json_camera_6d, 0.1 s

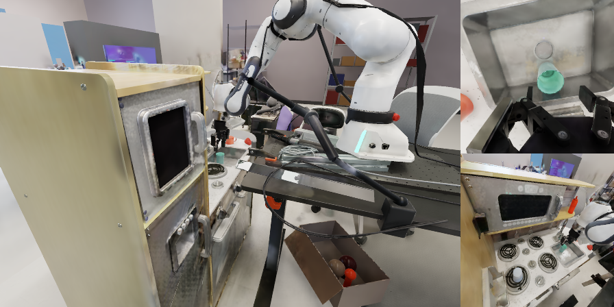R -57 -27 1157, -6 91 42, -50 34 -80, 72. Camera 469, 0 -92 -40
{"arm": {"position": [-0.057, -0.027, 1.157], "rotation": [0.864, 0.258, -0.433, -0.501, 0.338, -0.797], "gripper": 0.072}}

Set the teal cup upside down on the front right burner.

{"arm": {"position": [-0.058, -0.029, 1.158], "rotation": [0.863, 0.261, -0.432, -0.501, 0.345, -0.794], "gripper": 0.072}}
